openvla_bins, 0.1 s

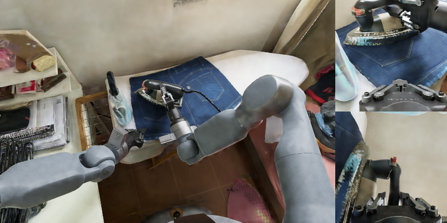R -27 -105 924, -37 -84 41, -9 -40 -91, 29. L -92 76 933, 39 -25 89, 84 49 -23, 0. Camera 891, 0 -43 -90

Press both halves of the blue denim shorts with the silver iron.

128 128 128 128 128 128 0 128 128 128 128 128 128 0
